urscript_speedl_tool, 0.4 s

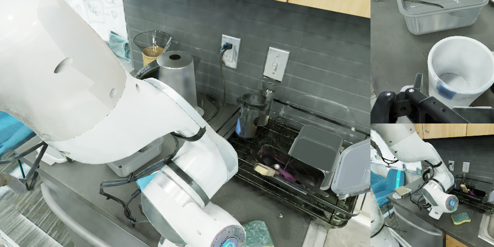R -58 639 459, -37 58 72, 89 0 46, 89. Camera 695, 0 66 75, 100 0 0

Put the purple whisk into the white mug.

speedl(in_tool([0.078, 0.047, -0.147, 0.13, -0.28, -0.44]), a=5)
rq_move(0)
